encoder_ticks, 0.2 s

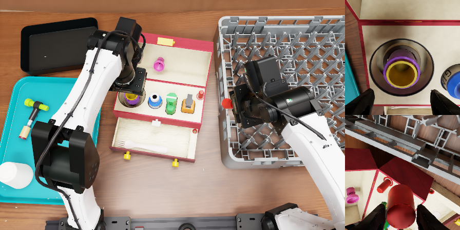R joints 18 80 71 -58 -4 94, 308 -138 202, 39 20 -90, -88 -21 -43, 26. L joints -14 114 101 -74 0 -5, 382 147 146, 6 -2 -100, -18 -98 1, 51. Camera 32 36 907, 33 -1 -94, -2 -100 1
2257,2958,2856,1389,1998,3116,26,1888,3342,3201,1206,2048,1995,51

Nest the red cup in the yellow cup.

2284,2806,2702,1604,1764,3142,22,1914,3220,3091,1327,2191,1872,52
